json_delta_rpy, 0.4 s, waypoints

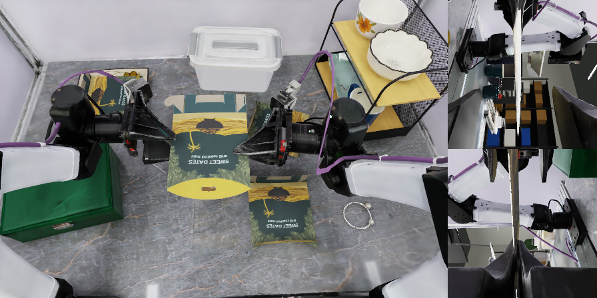R 278 -37 210, 12 99 -1, -1 0 -100, 2. L 290 96 208, 1 -100 -1, 2 -1 100, 67. Camera -2 -8 707, 49 1 -87, 0 -100 -1

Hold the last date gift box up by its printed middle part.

{"right": {"position": {"x": 0.4, "y": -0.4, "z": 0.0}, "rotation": {"roll": 0.0, "pitch": 0.1, "yaw": 0.0}, "grip": 0.00}, "left": {"position": {"x": 0.0, "y": -0.1, "z": 1.3}, "rotation": {"roll": 0.0, "pitch": -0.5, "yaw": 0.7}, "grip": 0.73}}
